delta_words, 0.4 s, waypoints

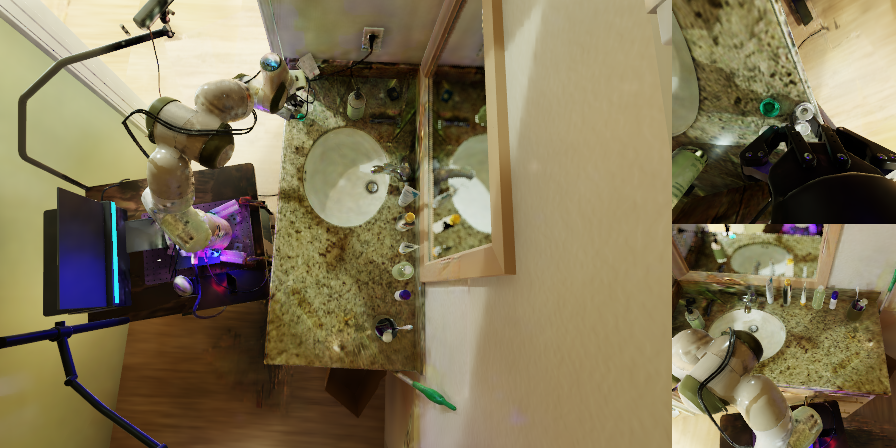R -181 1298 755, 8 99 13, -86 0 50, 36. Camera 1311, 0 98 19, 100 0 0

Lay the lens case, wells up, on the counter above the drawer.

R right 15 up 45 near 51 cw 2 close 36
